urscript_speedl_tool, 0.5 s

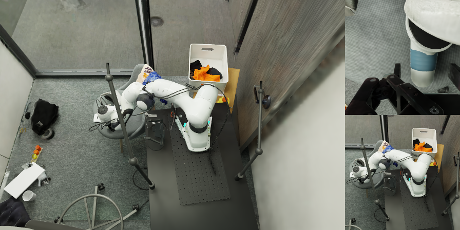R -507 1737 775, -11 99 7, 70 13 -70, 67. Camera 1586, 0 89 45, 100 0 0

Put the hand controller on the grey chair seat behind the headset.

speedl(in_tool([-0.001, -0.004, -0.038, 0.00, 0.00, 0.00]), a=5)
rq_move(52)
